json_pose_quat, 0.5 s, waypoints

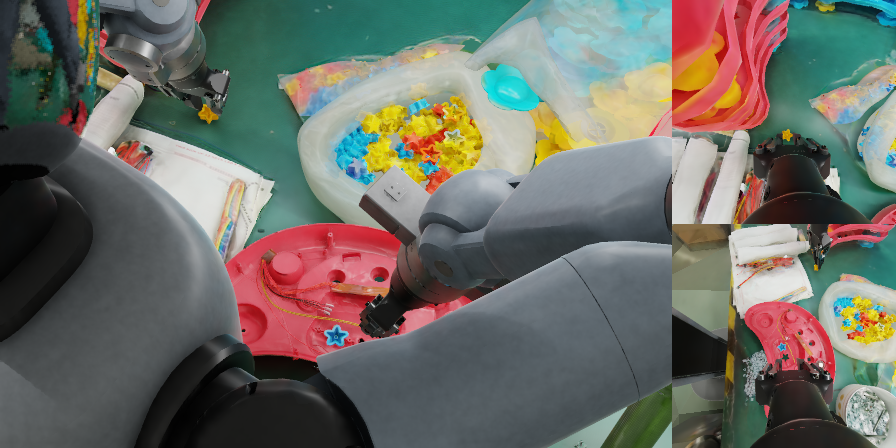R 333 -67 78, 4 33 -94, 100 -10 1, 33. L 497 291 19, 33 10 -94, 28 -96 0, 24. Camera -171 -357 1126, 46 31 -83, 56 -83 0
{"right": {"position": [0.333, -0.067, 0.078], "rotation": [0.110, -0.729, -0.662, -0.131], "gripper": 0.033}, "left": {"position": [0.497, 0.291, 0.019], "rotation": [0.025, -0.975, -0.141, -0.173], "gripper": 0.024}}

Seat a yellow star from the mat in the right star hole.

{"right": {"position": [0.357, -0.125, 0.106], "rotation": [0.108, -0.731, -0.660, -0.132]}, "left": {"rotation": [0.024, -0.974, -0.142, -0.173], "gripper": 0.020}}
